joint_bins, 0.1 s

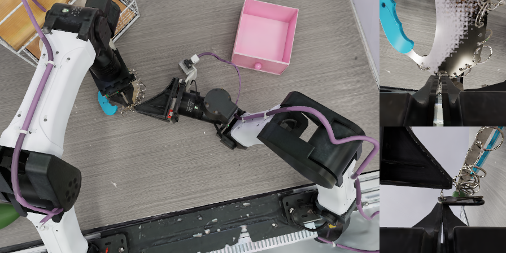R joints 40 126 48 76 -22 89, 324 95 109, 47 88 -2, -1 -2 -100, 3. L joints -22 130 120 -84 4 -38, 353 130 109, -11 -3 -99, 28 -96 0, 2. Camera 149 21 745, 16 -4 -99, -21 -98 1

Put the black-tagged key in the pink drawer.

128 128 128 129 128 128 0 126 130 131 126 127 135 0
